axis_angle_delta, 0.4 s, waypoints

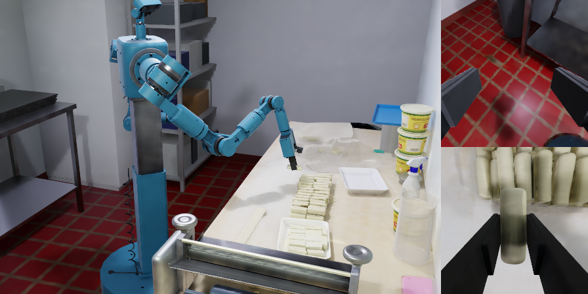R 573 -398 89, 24 -15 -96, -55 -84 0, 23. L 519 420 -71, 72 1 -69, 0 -100 -1, 72. Base. Head -46 49. Camera -394 -2076 876, 32 88 -34, 94 -35 0

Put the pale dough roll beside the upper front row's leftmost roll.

right position: 7.0 0.1 -1.1; rotation: -0.26 -0.32 0.91 2.0; gripper: 2.1
left position: 0.0 0.0 0.0; rotation: -0.37 0.86 0.36 0.1
base: 0.0 0.0 0.1
head: 0.1 -0.1
